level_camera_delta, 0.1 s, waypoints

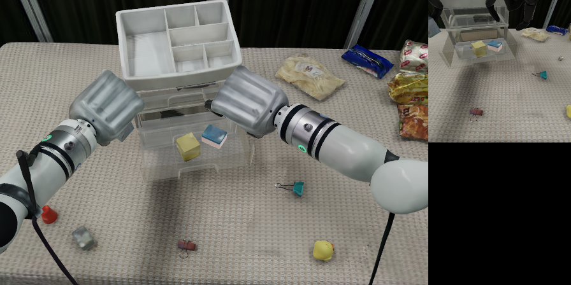R 43 549 429, -17 98 13, -86 -21 47, 50, tips -25 97 120, -41 138 139, -36 84 80, -50 86 65, -64 81 48. L -163 550 421, -8 95 29, 55 -20 81, 30, tips -4 96 117, 16 123 145, 18 85 84, 34 85 74, 52 85 66. Camera 712, 1 82 57, 100 -1 0

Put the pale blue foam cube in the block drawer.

R600540490511490494507t500500500i500499500 L570530520503506502495t500500500i500500500
